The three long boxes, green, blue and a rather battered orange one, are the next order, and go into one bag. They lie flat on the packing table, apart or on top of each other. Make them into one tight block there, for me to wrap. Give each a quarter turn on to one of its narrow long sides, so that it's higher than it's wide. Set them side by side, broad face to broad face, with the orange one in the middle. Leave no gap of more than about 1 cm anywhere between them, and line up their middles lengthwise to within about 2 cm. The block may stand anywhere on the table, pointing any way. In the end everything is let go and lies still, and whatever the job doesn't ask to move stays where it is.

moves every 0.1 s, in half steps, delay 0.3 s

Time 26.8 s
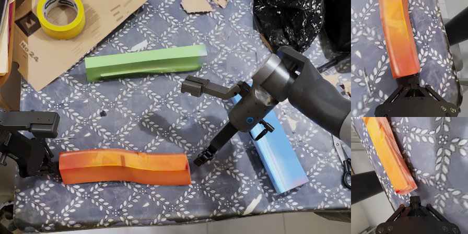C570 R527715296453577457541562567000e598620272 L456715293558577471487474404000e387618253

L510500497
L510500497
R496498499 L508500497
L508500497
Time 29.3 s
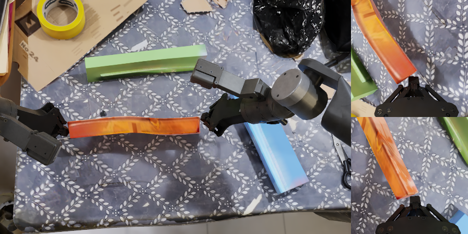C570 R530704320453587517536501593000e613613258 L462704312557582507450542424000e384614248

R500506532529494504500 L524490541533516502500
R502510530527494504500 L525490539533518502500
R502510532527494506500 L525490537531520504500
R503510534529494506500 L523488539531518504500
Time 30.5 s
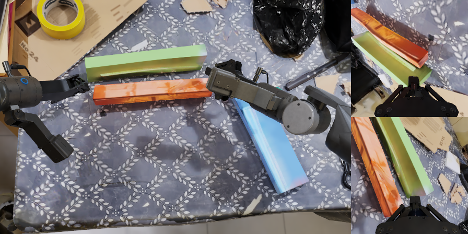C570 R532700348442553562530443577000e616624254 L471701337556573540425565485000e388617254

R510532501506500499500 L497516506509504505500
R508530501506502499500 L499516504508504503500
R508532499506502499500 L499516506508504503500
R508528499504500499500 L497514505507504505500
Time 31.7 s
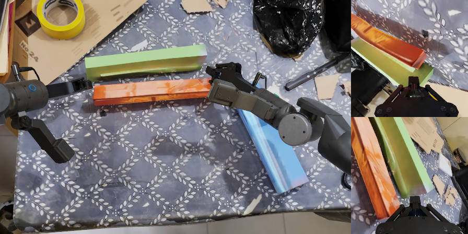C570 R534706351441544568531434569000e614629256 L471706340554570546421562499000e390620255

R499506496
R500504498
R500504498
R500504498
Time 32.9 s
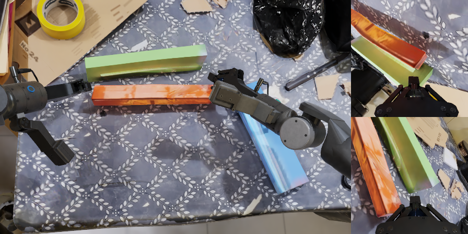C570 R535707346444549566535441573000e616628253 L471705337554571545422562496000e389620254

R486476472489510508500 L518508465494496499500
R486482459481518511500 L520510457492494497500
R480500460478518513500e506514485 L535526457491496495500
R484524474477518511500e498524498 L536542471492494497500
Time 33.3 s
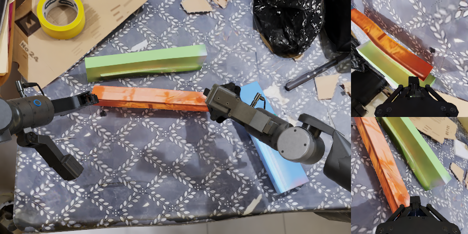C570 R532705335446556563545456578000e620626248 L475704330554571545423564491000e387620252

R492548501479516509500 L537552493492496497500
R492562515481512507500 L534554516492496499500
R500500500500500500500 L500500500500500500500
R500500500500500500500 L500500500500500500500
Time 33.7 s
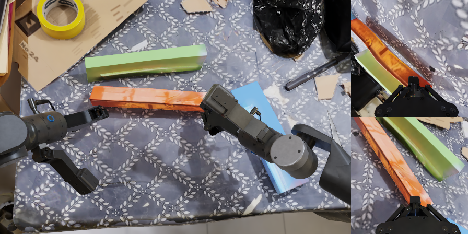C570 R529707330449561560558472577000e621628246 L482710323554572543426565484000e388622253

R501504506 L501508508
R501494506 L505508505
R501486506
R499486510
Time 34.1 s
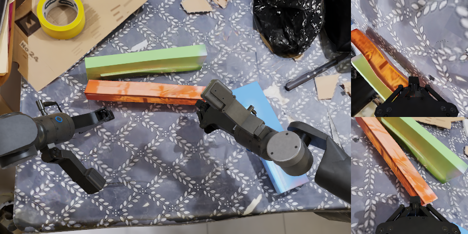C570 R528708330448562559560477576000e620629248 L484713324554573542426565482000e390624256

R499486510
R499486510
R499486510
R499488510
R501490508
R501492506
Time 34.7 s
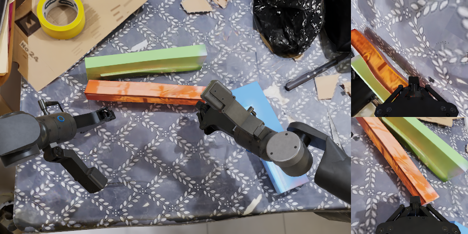C570 R528708330448562559560478576000e620629248 L484714325554573542426565482000e391624257

R501496504
hold
hold
R499498496
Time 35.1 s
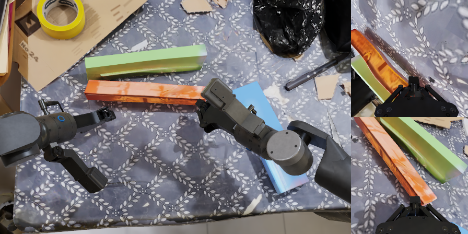C570 R528707330449562560561477576000e620629248 L484714325554573542426565482000e391624257

R500498488500504500500 L498502500
R497504474500510500500 L492502501
R493512461498512500500 L486504504
R481538466496512501500 L479506507
R476554485496514501500 L477506507
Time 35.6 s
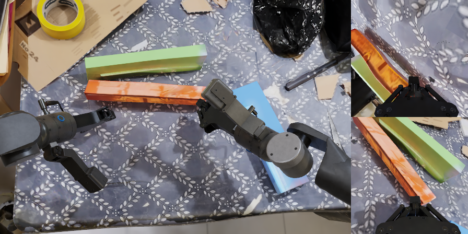C570 R528706330450561562563476574000e620629247 L484714325554573542426565482000e391624257

R480546505496510501500 L482504519
R493530521496504501500 L490502532
R500514532 L498500533
R502512528498498500500 L502500526
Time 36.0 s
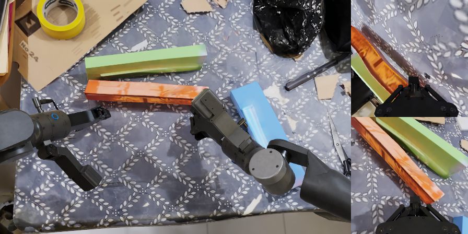C570 R525710328456560567570476567000e618632250 L480715326554573542426565482000e391624256

R502508530498494500500e493510505 L500500518
R505504534500494498500e493510505 L502500514
R504508530500496498500 L502502514
R503514524498494500500 L502502514
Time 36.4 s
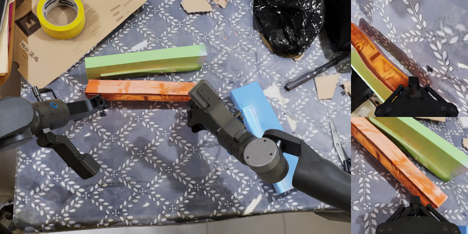C570 R524712334456561566569477568000e615634253 L480715332554573542426565482000e393624258

R504510514 L501502508
R504506516 L501502508
R498502518498496500500 L501504508
R501500520 L501504508
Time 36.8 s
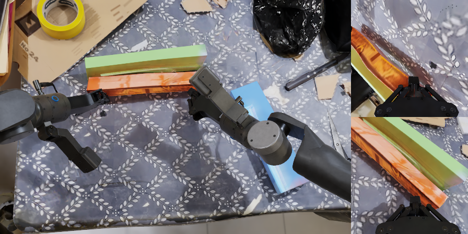C570 R524713340453561564567477571000e614635255 L480714335554573542426565482000e394624260

R504498516 L501504504
R502500512502498500500 L501502504
R500500514 L501502504
R500500516500498500500 L501502506
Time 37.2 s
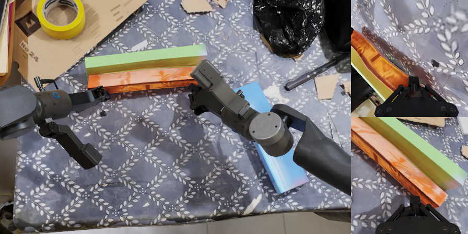C570 R525713343452562563565477572000e612635256 L480715336554573542426565482000e395625261

R500500516500496500500 L501502506
R502500514 L501504504
R503500508
hold
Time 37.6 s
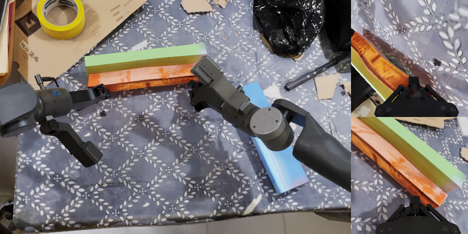C570 R525713345451561562564477573000e612635257 L481714338554573542426565482000e395625261

hold
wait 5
R501496494 L501496494
R502494486498500500500 L502492486
R508480469494502501500 L506482469496500499500
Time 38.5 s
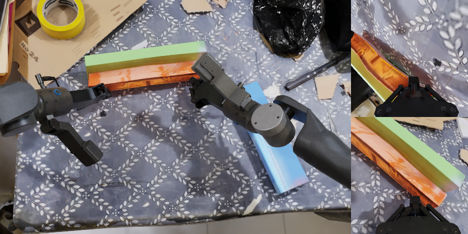C570 R525713346450561562563477574000e611634257 L481715338554573542426565482000e396625261

R512466456490502503500 L508472457494498499500
R518446471483504506500 L510464466490498497500
R527438488477506507500 L511462480487498496500
R527434502481506507500 L509464493489498495500
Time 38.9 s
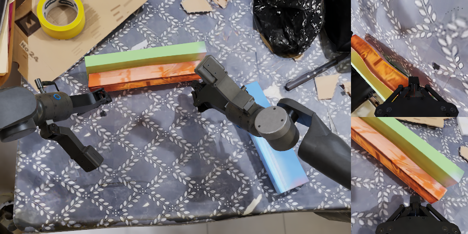C570 R526710342451563560564479574000e614633255 L481713333554574541427565480000e394624260

R541452503479504507500 L509472489485498496500
R555462503475506509500e515490476 L508474487483496496500
R558472508481508507500e513496480 L505478493490498497500
R555488505481508507500 L505484495490498497500
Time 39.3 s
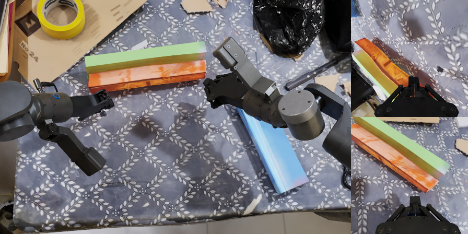C570 R531701340450569553568492573000e618627251 L483708329555575536429565473000e392622258

R564506497475506507500 L505490493485496496500
R572498508479508507500 L507490493487498496500
R574500510479508507500 L505490493487498496500
R573502506477508507500 L505490493485498496500
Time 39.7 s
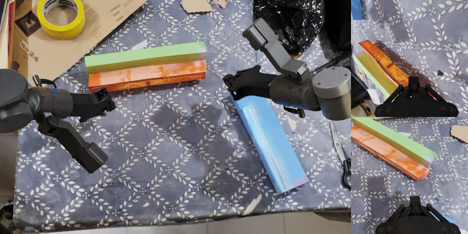C570 R543695340447574542570510571000e620625247 L485704326557578528432563463000e393620259

R572502508476508505500 L505490495486498498500
R568506509476506505500 L505490493488496498500
R568510509477506507500 L507490493487496496500e502508502
R566514507478508505500e485512522 L505494493487498496500e502510502
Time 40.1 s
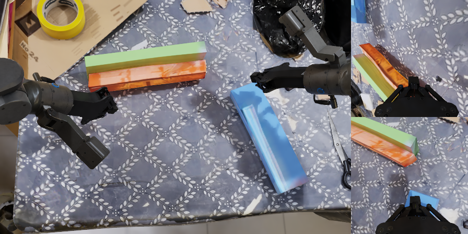C570 R558695341445577532572525564000e620623247 L486703324559578520435561455000e393620259

R541510505486506502500e492512513 L503498495492498497500
R522524501488504504500 L501500496494500499500
R520536495486502504500 L501500494494500499500
R522538495486504504500 L503500494494498499500
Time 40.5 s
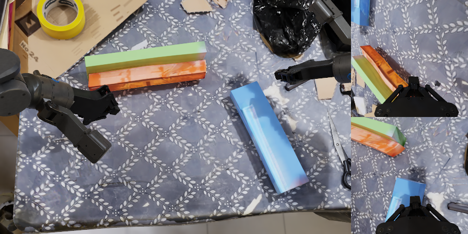C570 R570695343443579523573537557000e618623252 L487701323561578515438558448000e394621260

R518534496488504502500 L503500495494498499500
R515530494492502501500 L502500498
R511528494492502501500 L501500496496500501500
R511526492492502501500 L501500496
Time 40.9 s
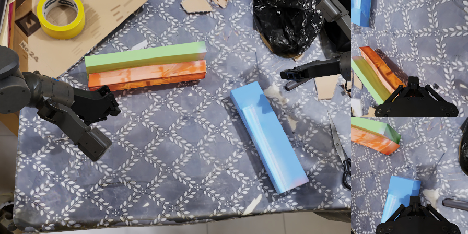C570 R574698344441579519573543553000e615625255 L488701322562578512439557444000e394621260

R509526493492500501500 L502500498498500498500
R511526492492500501500
R507524493492502501500 L501500496496500501500
R503520492
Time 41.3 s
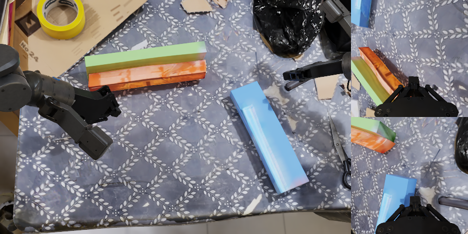C570 R576701345441579517574545551000e613626257 L488701322562578511439555443000e395621261

R501516490
R499514490
R499514490
R498514488
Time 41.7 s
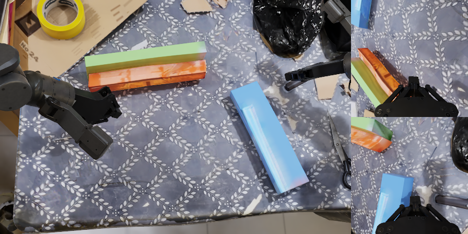C570 R578703345440579516574546549000e611627259 L488701321562578509440555442000e395621261

R498514488
R499510492
R499506496
hold
hold
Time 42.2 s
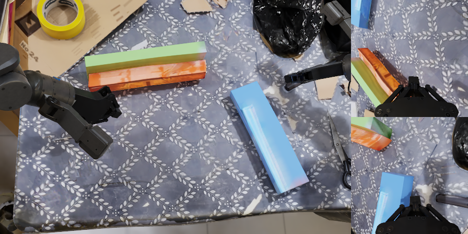C570 R578704344440579515574547549000e611627259 L488701321562578509440554442000e395621261

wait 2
R498510498 L501500496496500499500
R496520499 L505500489492498497500
R494542497 L506500487489498495500
R490558497 L506502483485498496500
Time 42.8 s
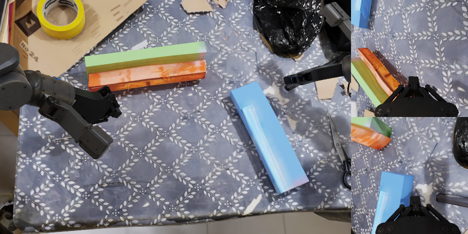C570 R578705344440579514574547548000e611628259 L488701321562578509440554441000e395621261

R474546487 L507502481483496496500
R459524483 L509502481483496494500
R447506483496492503500 L509504479481496494500
R446502485494488503500 L507504477481496494500
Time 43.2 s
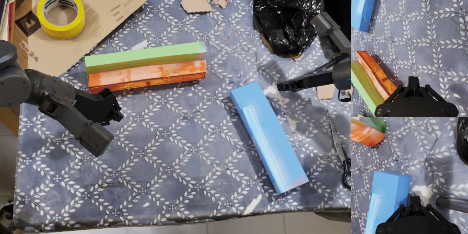C570 R576713343440579514574547548000e610631260 L489700318564577503443550436000e396622261

R439500484492486503500 L509502477481496494500
R435498479490486503500 L509502475479496495500
R456496490494490503500 L506504485488498498500
R458492488496490503500 L504504485488498498500
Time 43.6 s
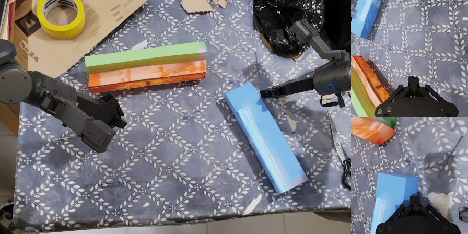C570 R566716339439578508571550550000e609632260 L491700314567574495447544427000e396623262

R451494478494488501500e489508508 L507502479481496494500
R455492484496488503500e491508505 L506504485488496498500
R453494478495490505500 L506504485488496498500
R451500464492488503500 L511500476483496494500
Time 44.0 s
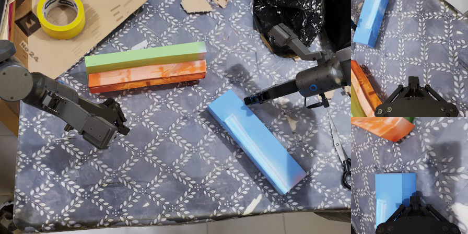C570 R556717334437578499566554552000e606633263 L493699310570571488450536422000e397624263

R458500471494488503500 L506504483487498496500
R461500467492488503500 L504504483488498498500
R456500456490486501500 L507502479481496494500
R465498466494490501500 L506504485487498496500e500518498
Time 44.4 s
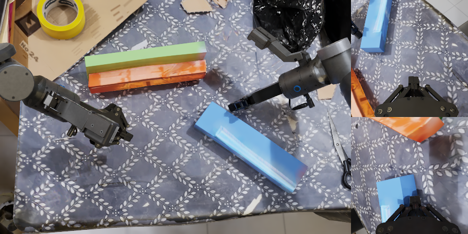C570 R546716329436576490560558555000e605634264 L495699307572567483453530417000e397625263

R467496464494490503500 L506506485488498498500
R463496452492486503500 L509500481483496496500
R471498464494490503500 L504502485490498497500
R478500469496492501500 L504504485490498497500
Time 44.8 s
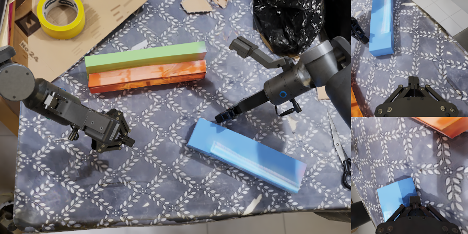C570 R539716322436574481555562556000e603634265 L496699304574563478455522414000e398627263

R479498461494490501500 L506502483483496496500
R483480480494494501500 L507504481483496496500
R497462508 L508502483485496496500
R501466520e495470511 L504502487492498497500
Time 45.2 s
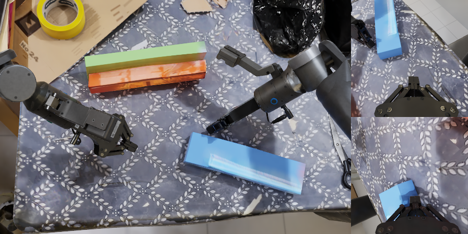C570 R534715314436572474550565557000e603634265 L497699301577559473457515411000e398629263

R500464516502506498500e505468503 L501504492496500499500
R505466507499510494500 L501504494496500499500
R501460508499508496500 L501504496
R499464508502506498500 L501502496496498499500
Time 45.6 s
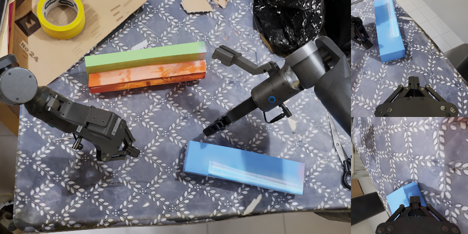C570 R532711312436571470549568555000e603632266 L499698298578555471460509409000e398630263

R497468508502504500500 L501502496
R499472508502504500500e506472499 L499504496
R499474508502504500500e504468501 L499502496
R505478507503504495500 L499500496496500501500
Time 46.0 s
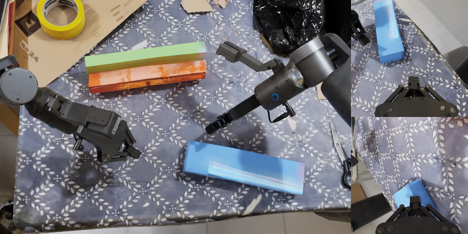C570 R532706312437572472555567550000e606629264 L499698297579553470460507409000e398631263

R503478508
R499476508502502500500 L502500498
R499482508
R501488508e499482504
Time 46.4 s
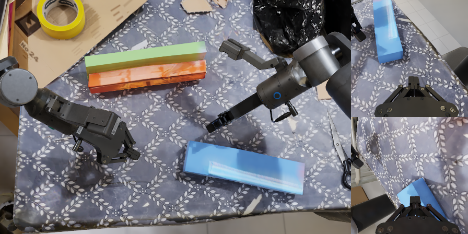C570 R532703312436573474557567547000e607625264 L499699297579553469460506408000e398631262

R499490508e497482505
R501492510
R499490508
R499490510
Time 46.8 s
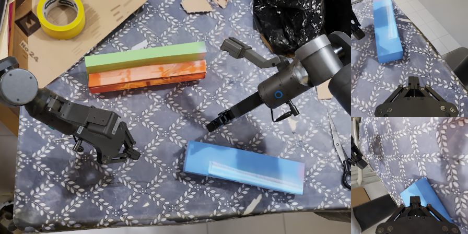C570 R532702312436572474557568546000e607624264 L499699297579553469460505408000e398631262

R501492506
R501496504
hold
hold
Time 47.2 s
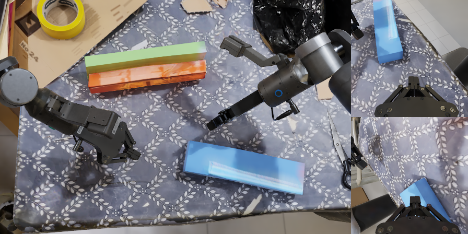C570 R532701313436573474558567547000e607623264 L499699297579553469460505408000e398631262

hold
R511500494500502500500 L502502502498498500500
R523502491500504498500 L506504501
R546506482498506498500 L511506505494498501500
R561506472496508499500 L515506508490496501500
R557506476497508496500e528478468 L513506506492496501500
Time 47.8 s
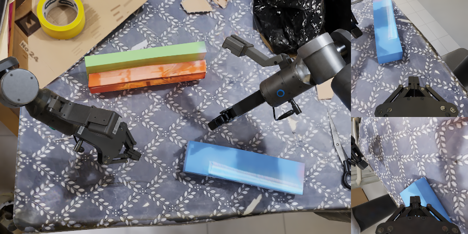C570 R534701313436573475558567547000e608622263 L500699296579553469461504408000e399632263

R553504475497506496500e524476470 L513508506492496503500
R561504472497506496500 L513508508492496503500
R567508471498508498500 L515506508492496501500
R565506473498508498500 L515508508490496501500
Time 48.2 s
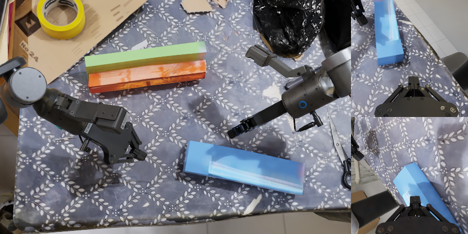C570 R544701308436573477561567542000e614620256 L502700297579551467463498407000e401633265

R565506471497510496500 L517508508490496503500
R563504471497510496500 L515506510492496503500
R563506471496508499500 L515506510492496501500
R565506471496508499500 L515508508492494501500
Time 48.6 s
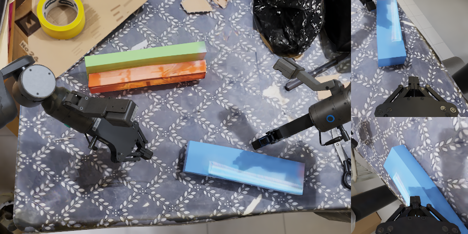C570 R558703303436574480565566538000e620618248 L506702298579550466465491407000e404634267

R567506473497510496500 L517508508492494503500
R565506475497510496500 L517506510490496503500e520498513
R563506473498508498500e512492466 L517506510490496501500e522498513
R559506476498508498500 L512508511494496503500
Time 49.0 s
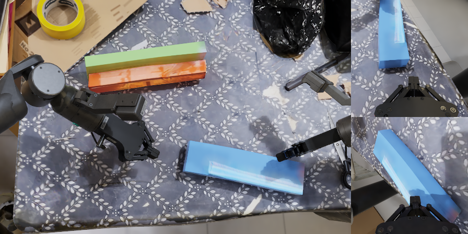C570 R571704297436575482568566532000e624618240 L509703298580549465468485407000e408636268

R542504484498506498500 L505504509
R533502488498506498500 L507502507496498501500
R533502488 L507502507496496501500
R533504488500504498500 L507504505496498503500
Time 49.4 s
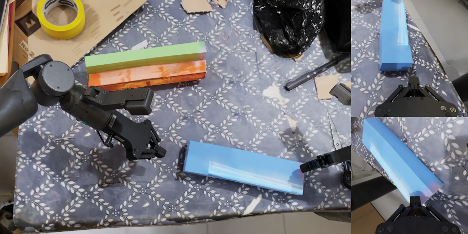C570 R582705292436575484570565528000e627617233 L512704299580548463470479407000e412636270

R525502491500504498500 L505502507
R521502493 L505502505498498500500
R517502494 L503502506
R515502494500504500500 L503502506
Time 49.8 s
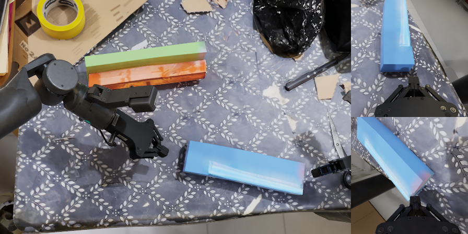C570 R589705289437576485572565525000e628617230 L514705300580548463472476407000e413637271

R515502494 L503500506498498500500
R515502494498502498500 L503500506
R516502496 L503500504
R510500499 L503500504e505492505
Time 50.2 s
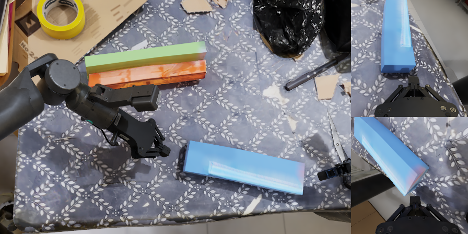C570 R592706288436576486572565524000e628617228 L515705300580547463472474407000e414637272

R504500499 L501500504e505490505
L499500506
L499498508
L499498508
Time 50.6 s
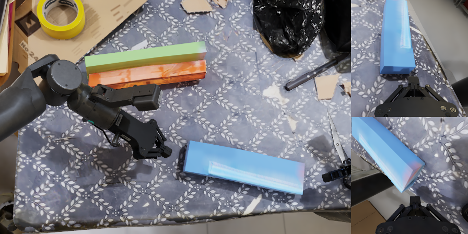C570 R594706287437576486573565523000e628617228 L515705300580547462472473408000e415637272

L499500506
hold
hold
hold
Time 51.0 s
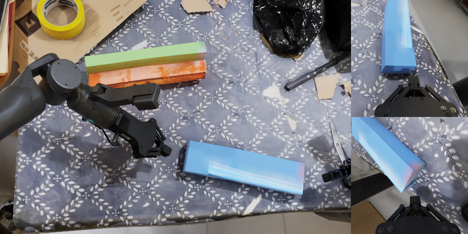C570 R594706287437576486573565523000e628617228 L515705300580547463473473408000e415636272

hold
R498510500 L502512500
R496520501 L504524499
R494542497500502500500 L506546497
R493552493 L508554497
R494550489 L507552495
R497532492 L505532495
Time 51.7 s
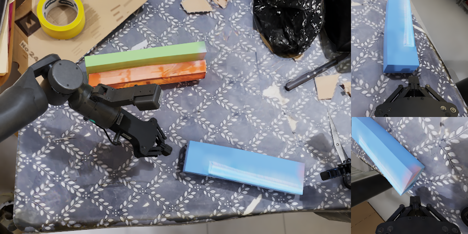C570 R593708288437576488573564523000e628618229 L516708301580547463473474407000e417638273

R489522493 L513520492496502501500
R481518496 L519512491
R477516495 L521510491
R481514494 L517510494
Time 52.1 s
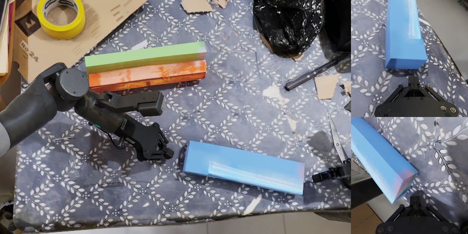C570 R592714288436576488573564523000e627619231 L517716301580547464473474407000e421642273

R487512494 L512508496
R487508494 L511504494
R485508496 L511502494
R483506496 L515500494
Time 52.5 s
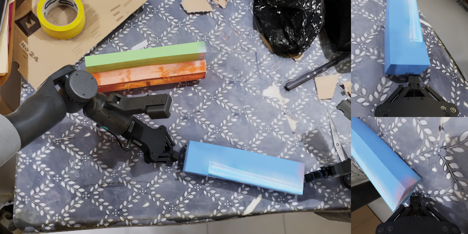C570 R588716289437576488573564523000e627619233 L521718300580547462472473408000e425644273

R483506494 L515500492
R485506494 L513500492
R487504492 L513498492
R487504492 L511498492
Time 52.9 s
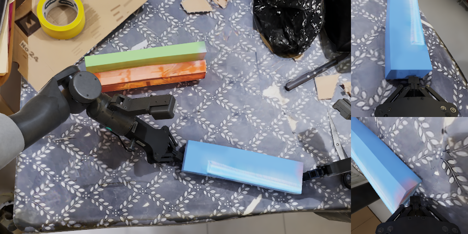C570 R587717290437577488574563522000e627619233 L522718300580548462473473408000e426644274

R487504492 L511498492
R487504492 L511498492
R487504492 L511498492
R489504491 L511498492
R489504491 L511498492
R487494492502500502500 L511488492504502497500
R487484492506498501500 L511478492510504497500
R480462503518496502500 L505458495519508493500
R474444518530494500500 L498444502527510490500
